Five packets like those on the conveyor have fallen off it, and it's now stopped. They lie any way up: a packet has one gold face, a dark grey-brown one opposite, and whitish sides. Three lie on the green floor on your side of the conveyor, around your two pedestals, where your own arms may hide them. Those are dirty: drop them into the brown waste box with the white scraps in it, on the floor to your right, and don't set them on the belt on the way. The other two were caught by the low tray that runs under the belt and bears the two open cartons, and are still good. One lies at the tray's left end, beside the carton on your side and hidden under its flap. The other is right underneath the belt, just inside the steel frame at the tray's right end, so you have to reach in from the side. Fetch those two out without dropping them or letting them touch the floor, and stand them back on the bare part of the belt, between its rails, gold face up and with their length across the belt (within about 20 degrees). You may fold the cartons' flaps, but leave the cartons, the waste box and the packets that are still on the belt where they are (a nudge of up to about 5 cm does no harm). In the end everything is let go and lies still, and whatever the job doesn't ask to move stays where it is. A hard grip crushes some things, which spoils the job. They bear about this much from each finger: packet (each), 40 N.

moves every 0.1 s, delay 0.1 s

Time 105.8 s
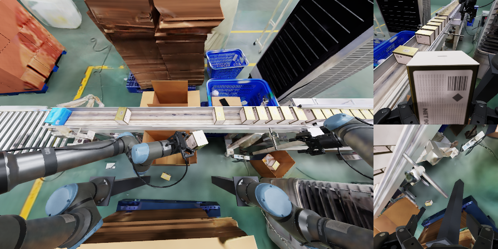C566 R664668286453588500564534431087 L511652288577557528535500406078

R475492530501492497500
R465489538501490497500
R455486544502488496500
R444483547503485496500
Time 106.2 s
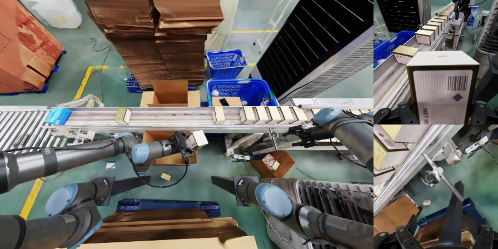C566 R654665296456590496572532438087 L511652288577557528535500406078

R434480548504484495500
R423479546504483495500
R413477542504482495500
R404476535505481496500
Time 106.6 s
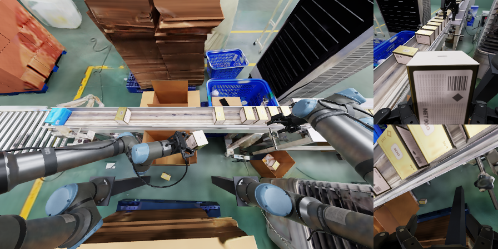C566 R629658313463592492585530456087 L511652288577557528535500406078

R397474526506480498500
R393473517507480499500
R391473505507480499500
R391473494507481500500
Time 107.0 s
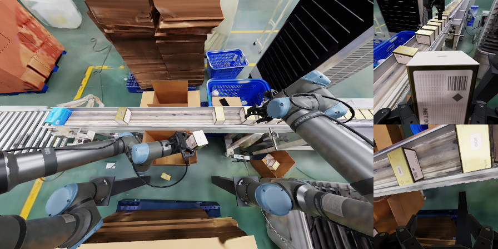C566 R597650322467594490593530477087 L511652288577557528535500406078

R394473483506481501500
R400474473505481502500
R407475465505482502500
R416476460505484503500
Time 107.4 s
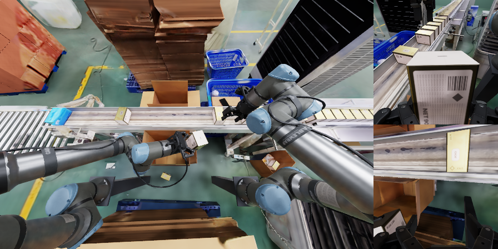C566 R554640315469595489595531506087 L511652288577557528535500406078

R426478458504485504500
R438481458503487504500
R449483460502489503500
R461486465502491502500
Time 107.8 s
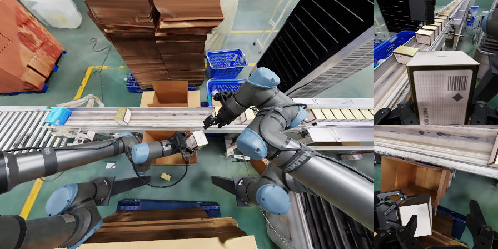C566 R528632300467594488590535524087 L511652288577557528535500406078

R472490473501493502500
R483493484501496502500
R493497493
R499499498
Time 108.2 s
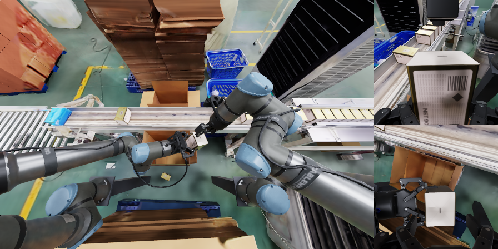C566 R519628291466593487587537532087 L511652288577557528535500406078

hold
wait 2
R498506500
R496511499
R494516498
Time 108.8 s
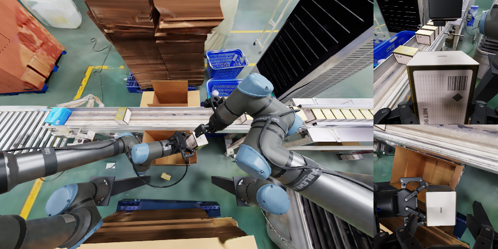C566 R518629291466593487587537532087 L511652288577557528535500406078

R494515498500499500500
R494514498
R495512499
R496510499499500501500
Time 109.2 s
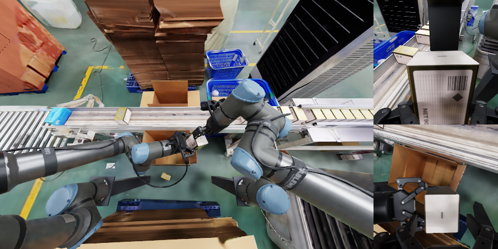C566 R516634290465593487587537533087 L511652288577557528535500406078

R497510499
R497509499
R497509499
R497508499
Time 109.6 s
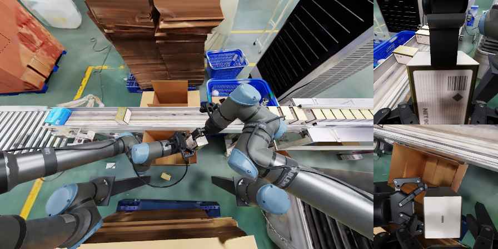C566 R515637290465592486587538532087 L511652288577557528535500406078

R497508499
R497507499
R498506499
R498505499
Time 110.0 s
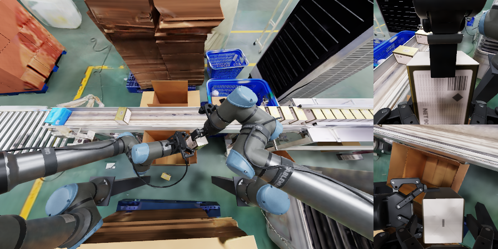C566 R514639289465592486587538532087 L511652288577557528535500406078

R498505500
R498505500
R499505500
R499504499500499501500
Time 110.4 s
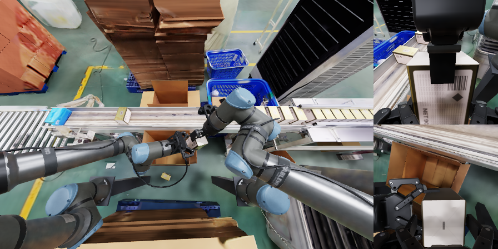C566 R514641289465592486587538532087 L511652288577557528535500406078

R499504499
R498504499
R499504500
R499503500
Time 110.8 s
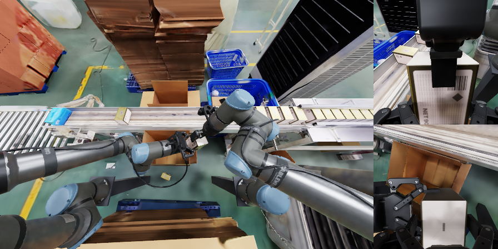C566 R513642289464592486586539533087 L511652288577557528535500406078

R499503500
R499503500
R498504499
R499504499
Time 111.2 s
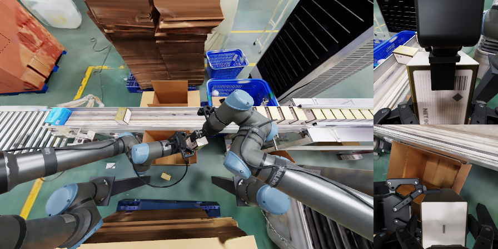C566 R513643289464592486586539533087 L511652288577557528535500406078

R498504499
R499503500
R499503500
hold
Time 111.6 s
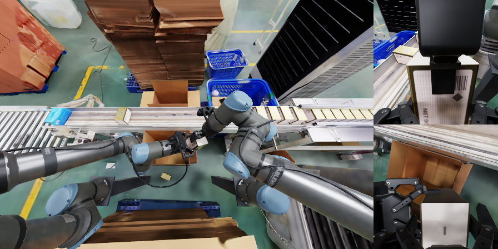C566 R513643289464592486586539533087 L511652288577557528535500406078

hold
hold
hold
R500500500500500500460
R500500500500500500460
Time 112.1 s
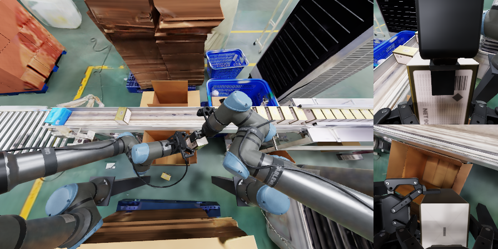C566 R513644289464592486586539533087 L511652288577557528535500406078

R500500500500500500460
R500500500500500500460
R501499499499500500460
R501499499500500500460
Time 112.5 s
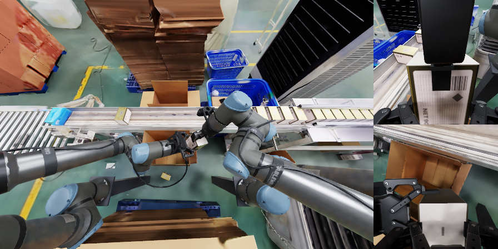C566 R513644289464592486586539533062 L511653288577558528535500406078

R501499499500500500460
hold
hold
hold
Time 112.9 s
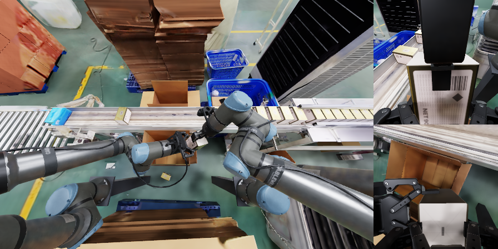C566 R513644289464592486586539533062 L511652288577557528535500406078

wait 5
L500500500500500500514
L500500500500500500510
L500500500500500500510
L500500500500500500507
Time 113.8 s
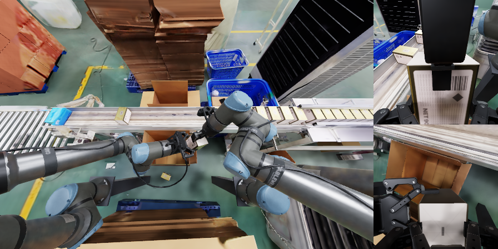C566 R513644289464592486586539533062 L511652288577557528535500406080

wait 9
L495497498
L491493497
L486490495
L486490495
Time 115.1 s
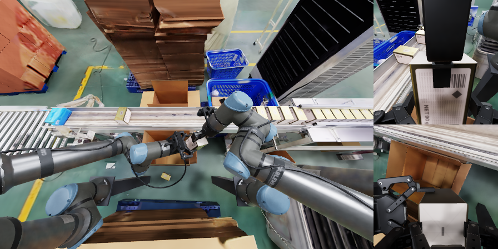C566 R513644289464592486586539533062 L509651287577557528535500406087

L486490495
L487490495
L490492496
L490493496
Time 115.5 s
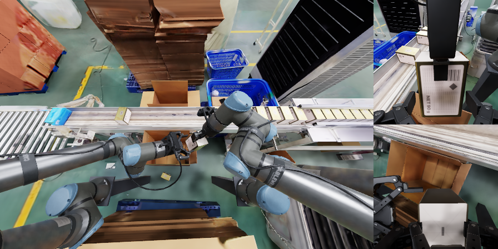C566 R513644289464592486586539533062 L505648286577557528535500406087

L489492496
L486490495
L486490495
L486490495
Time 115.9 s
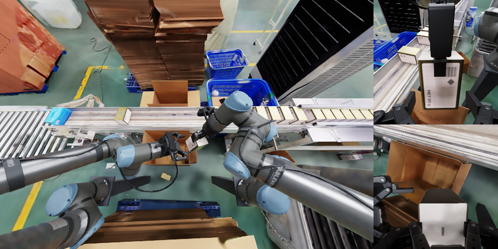C566 R513644289464592486586539533062 L501645284577557528535500406087

L486490495
L490493496
L494496498
L498499499
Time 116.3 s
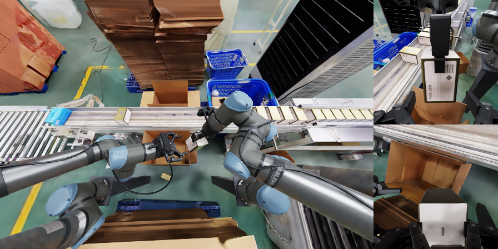C566 R513644289464592486586539533062 L497642283577557528535500406087

hold
hold
hold
hold
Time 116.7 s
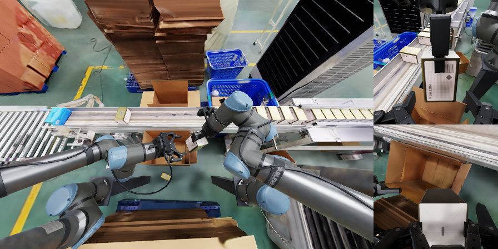C566 R513644289464592486586539533062 L497642283577557528535500406087

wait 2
R503502503
R513506509500502499490
R528514519500504498490
R546522526500506496490
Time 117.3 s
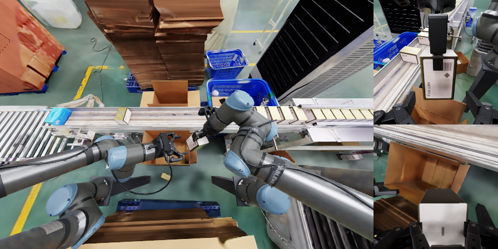C566 R516645291464592487587538532062 L497642283577557528535500406087

R562529531501507494490
R577534531501508493490
R590538528500509493490
R601541521498510493490
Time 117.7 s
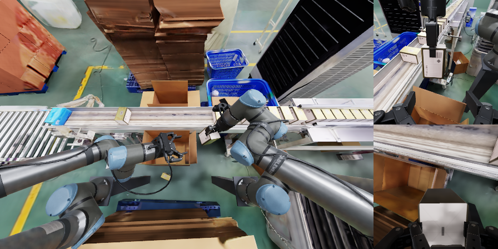C566 R538654302469595491591532524062 L497642283577557528535500406087

R608542510497510492490
R612543497496511492490
R612542482495511493490
R609541468493511495490
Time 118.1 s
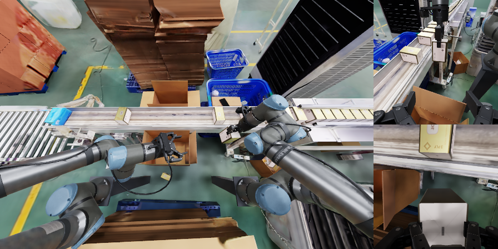C566 R572667306476597492596525513062 L497642283577557528535500406087

R602539455492510496490
R592537445492510497490
R579534436492510498490
R565530432492509500490
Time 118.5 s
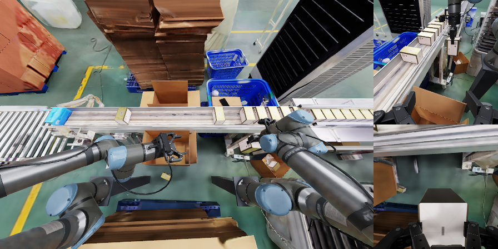C566 R613682290480597486598520497062 L497642283577557528535500406087

R551526431492508501490
R539522434493507502490
R527518440494507503490
R518515450496506503490
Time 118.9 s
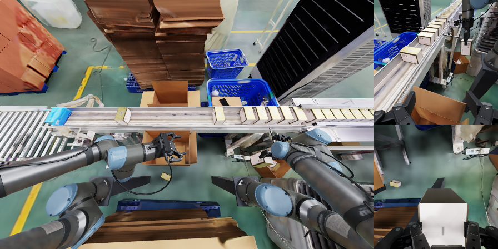C566 R630690269478595480597520486062 L497642283577557528535500406087

R511511462497504502490
R506507476498502501490
R502503489
R500501496
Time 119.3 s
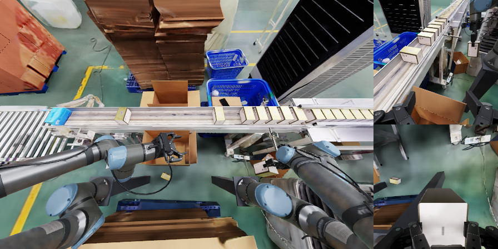C566 R636695254474594478595522480062 L497642283577557528535500406087

R499501498
R499501498
R499501498
R500501498
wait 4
R502501501
R510503504
R523507510500501501490
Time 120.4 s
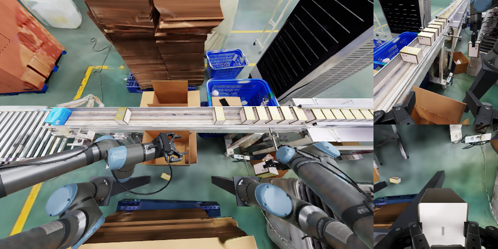C566 R636695254474594477595522479062 L497642283577557528535500406087

R536513514
R548521514500502501490
R557530510500502501490
R564540504500503501490
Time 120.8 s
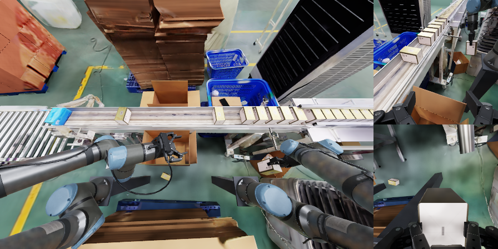C566 R649701258472593478595523478062 L497642283577557528535500406087

R567549497500502501490
R567558488500502502490
R564563479500502502490
R557566471501502502490
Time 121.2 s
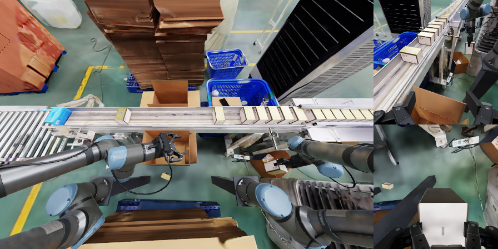C566 R673719256470593478594525475062 L497642283577557528535500406087

R547564467501502502490
R536557468
R525545473500502502490
R515529482
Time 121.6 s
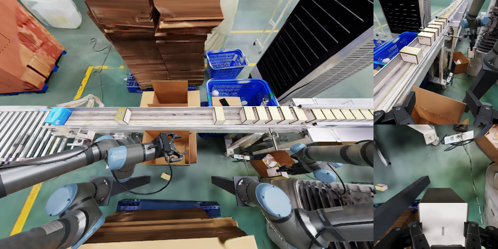C566 R689741245467592480592527473062 L497642283577557528535500406087

R507513492
R502503498
hold
hold
